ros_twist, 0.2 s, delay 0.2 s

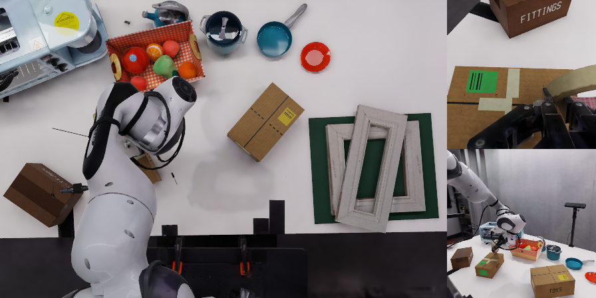R 512 264 128, -31 63 -72, 89 46 2, 13. Camera 441 -23 1165, 6 -2 -100, 0 -100 2

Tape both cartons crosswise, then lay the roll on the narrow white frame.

twist: {linear: {x: -0.001, y: -0.001, z: -0.021}, angular: {x: 0.00, y: 0.00, z: 0.02}}
gripper: {position: 0.000}
